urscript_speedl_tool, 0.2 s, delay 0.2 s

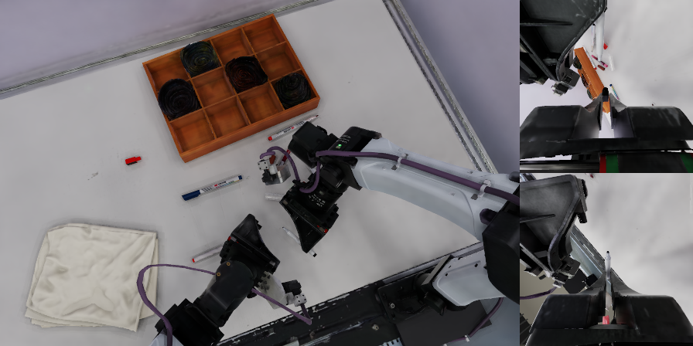R 89 678 51, -43 74 -52, 48 67 56, 8. L -18 672 85, 47 55 69, -29 84 -46, 11. Camera 755, 0 96 27, 100 0 0

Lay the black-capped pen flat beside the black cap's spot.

speedl(in_tool([0.000, 0.000, 0.000, 0.00, -0.02, 0.00]), a=5) # right
rq_move(255) # right
speedl(in_tool([0.013, -0.004, 0.026, 0.01, 0.07, 0.06]), a=5) # left
rq_move(255) # left
